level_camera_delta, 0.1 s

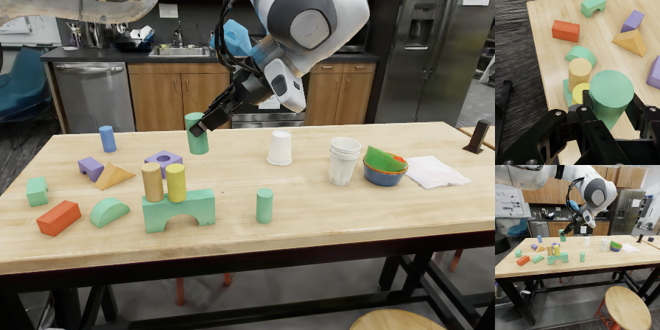R -84 245 576, -73 68 12, 13 -4 99, 37. Camera 487, 1 50 87, 100 -3 0

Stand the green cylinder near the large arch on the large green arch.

R506548508497514508464
